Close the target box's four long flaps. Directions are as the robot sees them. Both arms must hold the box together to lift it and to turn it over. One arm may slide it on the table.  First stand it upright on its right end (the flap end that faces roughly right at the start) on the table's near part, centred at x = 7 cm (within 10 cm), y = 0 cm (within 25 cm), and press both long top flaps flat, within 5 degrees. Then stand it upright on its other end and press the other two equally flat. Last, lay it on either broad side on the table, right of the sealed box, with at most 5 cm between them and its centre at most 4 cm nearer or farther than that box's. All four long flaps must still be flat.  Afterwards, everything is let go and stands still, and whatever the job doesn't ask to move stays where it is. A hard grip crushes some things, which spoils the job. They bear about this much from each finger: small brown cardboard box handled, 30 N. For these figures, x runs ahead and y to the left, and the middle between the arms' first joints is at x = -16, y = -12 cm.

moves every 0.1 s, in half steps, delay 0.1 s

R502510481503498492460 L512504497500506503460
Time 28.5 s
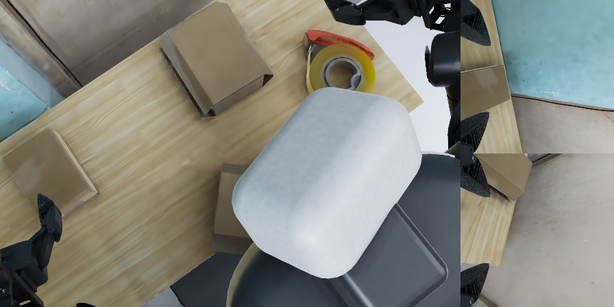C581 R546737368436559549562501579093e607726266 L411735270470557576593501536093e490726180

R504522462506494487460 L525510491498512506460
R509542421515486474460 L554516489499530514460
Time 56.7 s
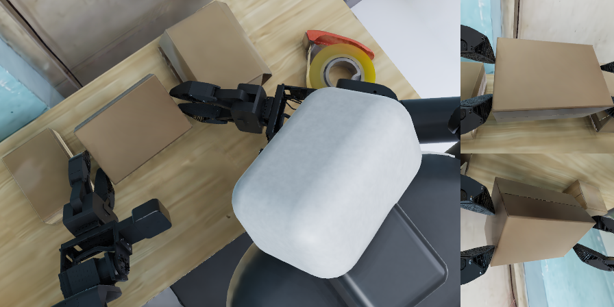C581 R473755320410536524473410535045e616719298 L437755292484568572544570443045e454702161

R429480525474522462500 L476488578467500471500
R434498519480518464500 L481508566470500474500
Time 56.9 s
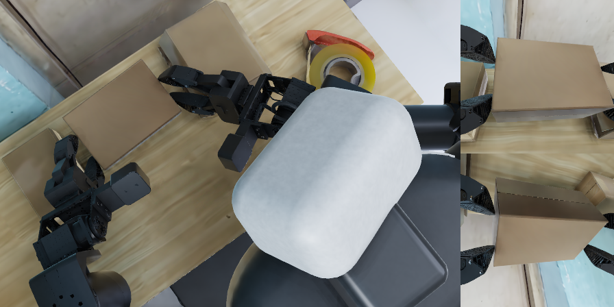C581 R468756326421553529463420547045e604724297 L432755297490579561552556436045e448707174

R442516515483514466500 L488526554473500476500
R462546500487506474500 L505554532479502481500
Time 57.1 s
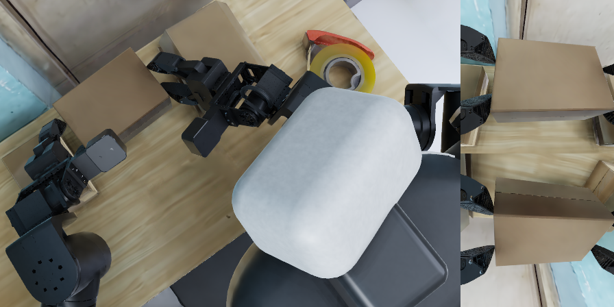C581 R465759331431566532457428555045e592727297 L429757302495586552557545431045e444710185

R473560492493500487500 L514568518487502487500
R488570480496498492500 L529574505493504489500
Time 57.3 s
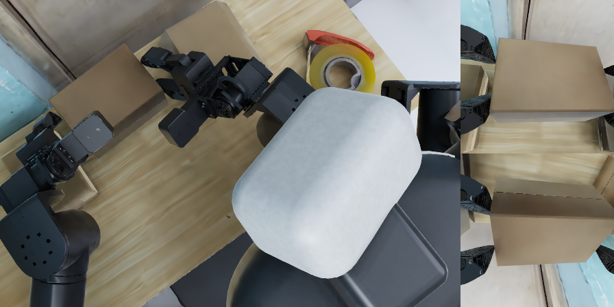C581 R463765332436570532454432557045e586728298 L427764303497588547560539430045e443711189

R490560477 L526566505498504493500
R488542473497494500500e500498503 L525546504501506496500
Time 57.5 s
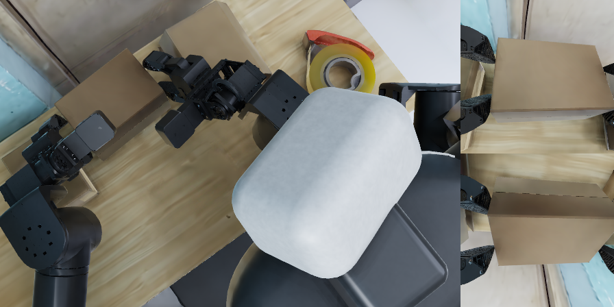C581 R463771333437570533454432557045e586728297 L427770303498589547560538430045e444712190

R490528474496494502500e500498510 L525530504501506496500
R494504485499494502500 L516510500501504496500
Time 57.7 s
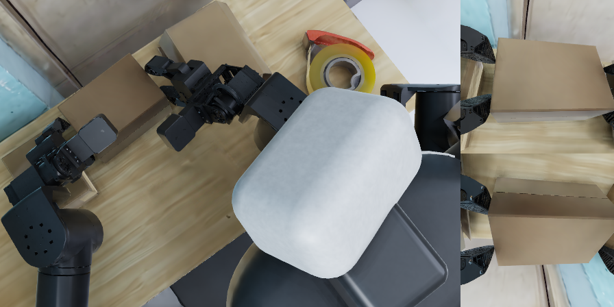C581 R463774332437571532454433558045e586728298 L427773303498589546560538429045e445713190

R505494491499494502500 L508500493
R506472492498494503500 L500476490503504500500
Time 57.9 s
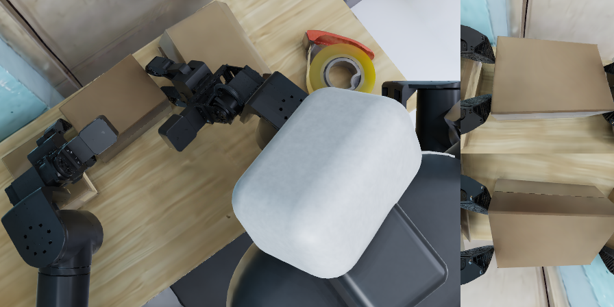C581 R464774332436571530453433557045e587727299 L428773302500589546560537429045e445713189

R507456498 L495458491
R510430497500500503507 L497430488502502501507
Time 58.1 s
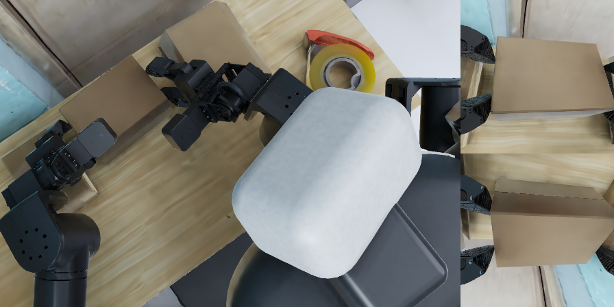C581 R464770331435571528452434558045e589727300 L428769301501588547558538428045e444711188

R510406497503500502507 L500408484502500501507
R510402490503498502523 L504402485502500501524
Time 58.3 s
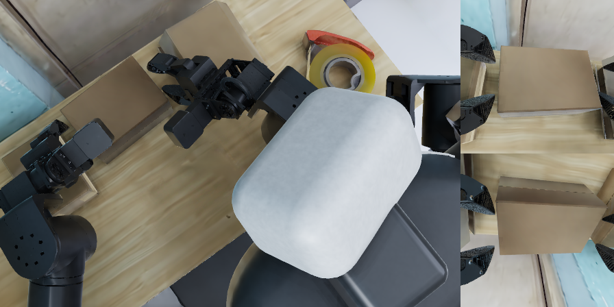C581 R466764331436571529453433558048e589726301 L428763300501588547559537428047e443710187

R513412487502500501520 L508412483502500501520
R514430486502500501532 L508428483502500501532
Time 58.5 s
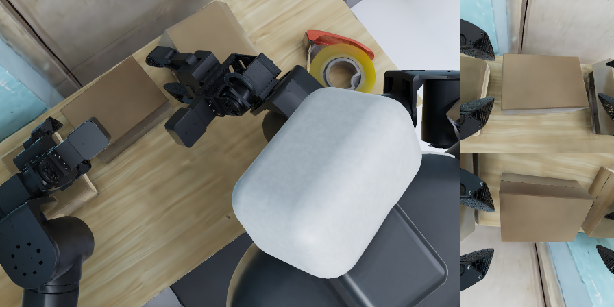C581 R467755329435571529453433557059e589726303 L430754298501588547559537428059e441708186

R510442485502500501523 L510442485502500501523
R510466490500500500521 L507464488500500500522
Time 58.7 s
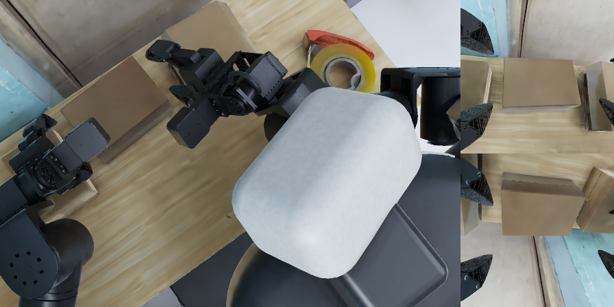C581 R469748328435571529453433557076e588725304 L431748296502588547559537428076e439706185

R505478494500500500511 L503478492500500500512
R503490500500500500506 L498490496499498502506
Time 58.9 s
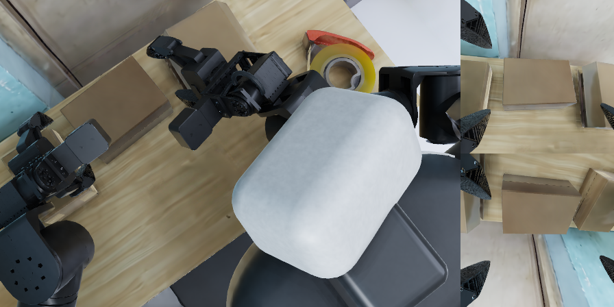C581 R470745326436571529452433558089e588725304 L432745295502588547559537428089e439705185

R499494502 L496494499
hold
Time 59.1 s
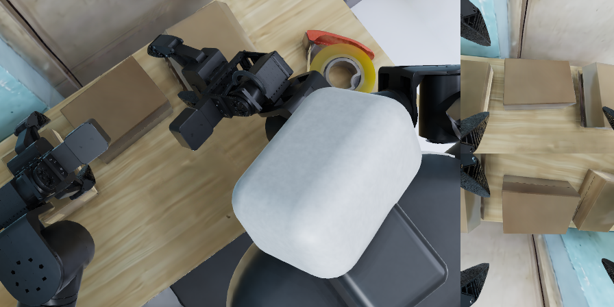C581 R470744326436571528452434558092e587725304 L432744295501588547559537428093e438705185

R499498504
R499498504
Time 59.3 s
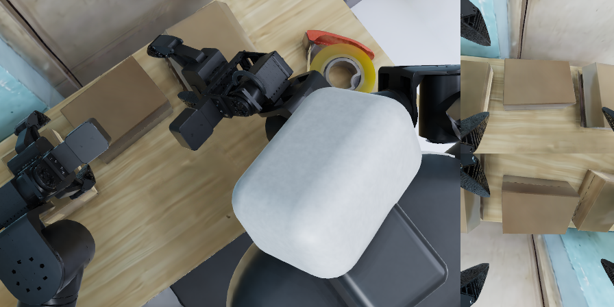C581 R470744326435571528452434558092e587725304 L432744295501588547559537428093e438705185

R499498504
hold
hold
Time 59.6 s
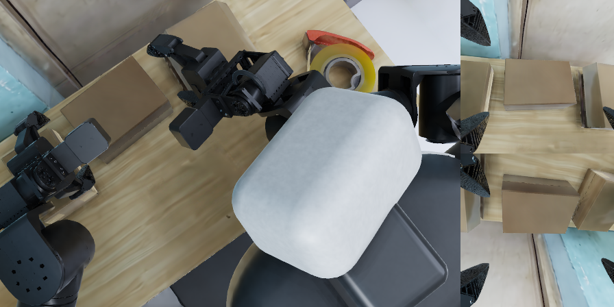C581 R470744326435571528452433558092e587725304 L432744295501588547559537428093e438705185

hold
hold
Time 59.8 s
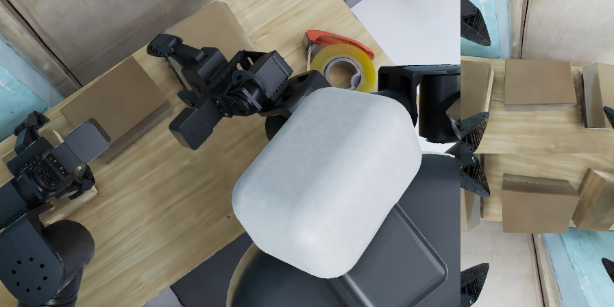C581 R470744326435571529453433557092e587725304 L432744295501588547559537428093e438705185

hold
hold
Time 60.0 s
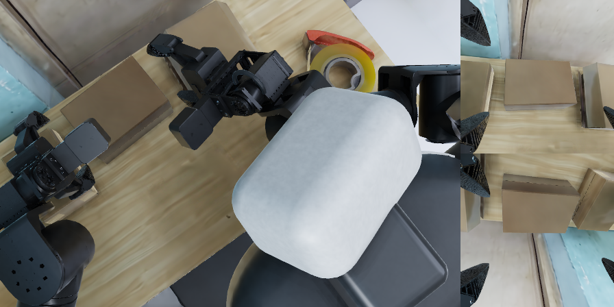C581 R470744326435571529453433557092e587725304 L432744295501588547559537428093e438705185

hold
hold
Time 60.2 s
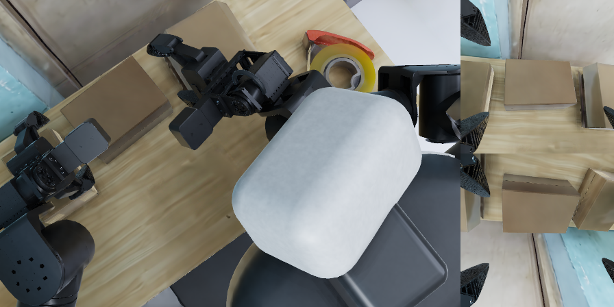C581 R470744326435571529452433557092e587725304 L432744295501588547559537428093e438705185

hold
hold
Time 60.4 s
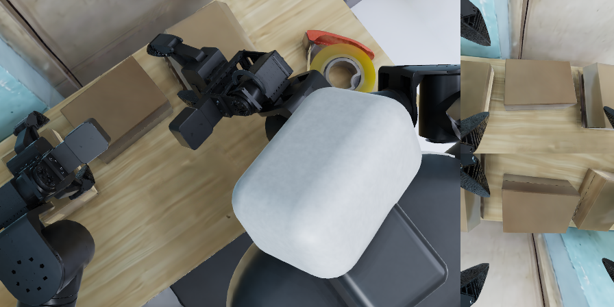C581 R470744326435571529452433557092e587725304 L432744295501588547559537428093e438705185

hold
hold
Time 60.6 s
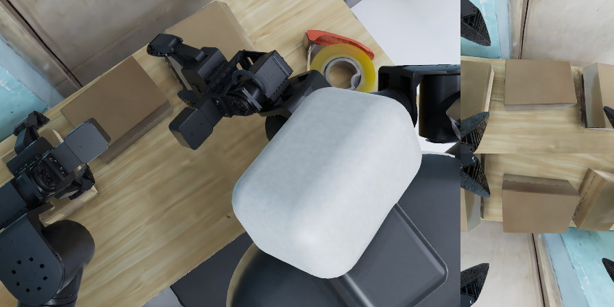C581 R470744326435571529453433557092e587725304 L432744295501588547559537428093e438705185

done
